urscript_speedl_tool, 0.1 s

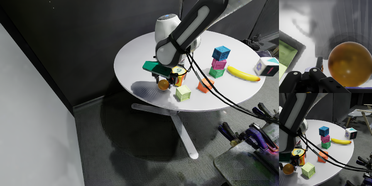R 90 512 550, 1 100 0, -78 1 62, 75. Camera 540, -6 71 70, 100 9 0

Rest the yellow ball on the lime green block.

speedl(in_tool([-0.001, -0.002, -0.006, 0.02, 0.01, 0.00]), a=5)
rq_move(157)
